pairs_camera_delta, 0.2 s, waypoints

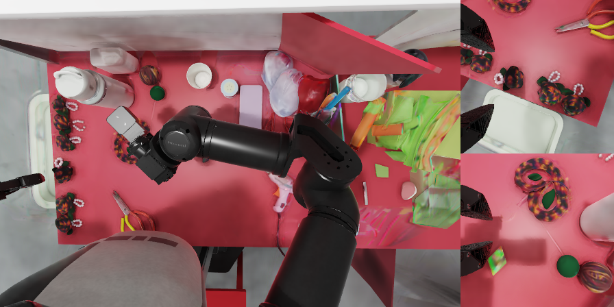R -179 -28 778, -11 -17 98, 73 -68 -3, 32. L -545 81 738, 9 -7 99, -94 32 11, 78. Camera 848, -4 10 -99

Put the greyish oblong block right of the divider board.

R: position x=+53 y=+16 z=+2 rotation rx=-3.0 ry=+1.1 rz=+25.2 grip=+1 | L: position x=+0 y=+0 z=+0 rotation rx=+0.3 ry=+0.2 rz=-0.1 grip=+1
